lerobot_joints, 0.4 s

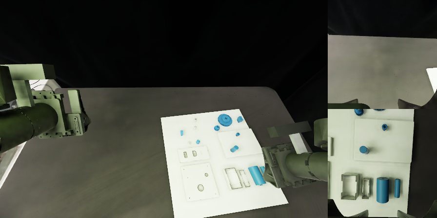R joints -22 68 51 -58 -7 -28, 188 -324 104, 29 3 -96, 12 -99 1, 51. L joints -1 72 71 -42 0 0, 333 245 234, 74 -1 -67, -1 -100 0, 72. Camera 142 13 564, 56 -3 -83, -5 -100 0
{"right_j1.pos": -21.7, "right_j2.pos": 68.5, "right_j3.pos": 51.1, "right_j4.pos": -57.6, "right_j5.pos": -7.5, "right_j6.pos": -27.8, "right_grip.pos": 69, "left_j1.pos": -0.6, "left_j2.pos": 71.7, "left_j3.pos": 71.0, "left_j4.pos": -41.6, "left_j5.pos": 0.1, "left_j6.pos": -0.1, "left_grip.pos": 98}

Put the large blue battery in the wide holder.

{"right_j1.pos": -20.7, "right_j2.pos": 72.1, "right_j3.pos": 44.9, "right_j4.pos": -48.1, "right_j5.pos": -7.2, "right_j6.pos": -26.8, "right_grip.pos": 73, "left_j1.pos": -0.6, "left_j2.pos": 71.7, "left_j3.pos": 71.0, "left_j4.pos": -41.6, "left_j5.pos": 0.1, "left_j6.pos": -0.1, "left_grip.pos": 98}
